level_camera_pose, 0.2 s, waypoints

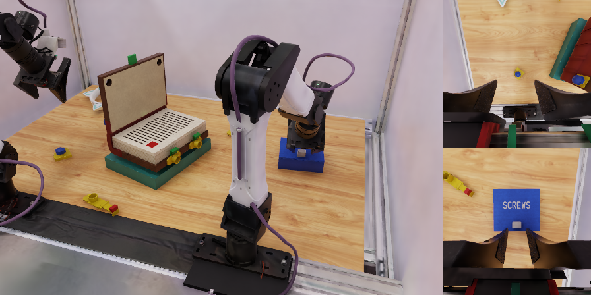R 222 549 904, 14 65 74, 98 -1 -18, 43. L -483 437 1008, 18 82 55, 95 0 -31, 89. Camera 623, 0 52 86, 100 0 0
R555637476514565574598499482043 L379609502518582555595500469089

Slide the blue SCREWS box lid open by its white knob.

R556638478515564576598499482044 L379609502518582555595500469090
